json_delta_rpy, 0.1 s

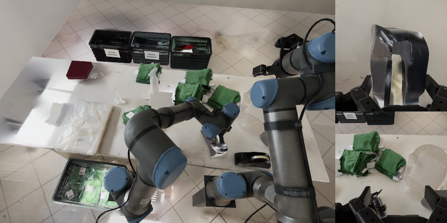R 395 -365 1315, 50 -2 -86, -3 -100 0, 87. L 299 -255 870, -1 0 -100, 37 -93 0, 84. Camera -139 32 1865, 52 1 -86, 5 -100 1

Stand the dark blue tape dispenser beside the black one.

{"right": {"grip": 1.00}, "left": {"grip": 1.00}}
